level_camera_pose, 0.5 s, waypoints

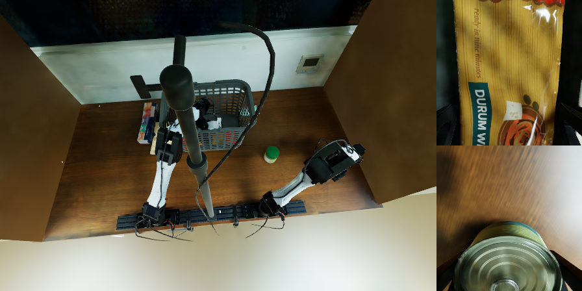R 561 994 375, 12 99 8, 48 1 -87, 76. L -60 962 569, 32 94 -13, 10 -17 -98, 90. Camera 1014, -1 88 47, 100 1 0
R640749344512599508548501413076 L485740392532594487510483402090

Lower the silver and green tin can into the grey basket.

R639737346516598510551501414065 L479711398539592505516498401090
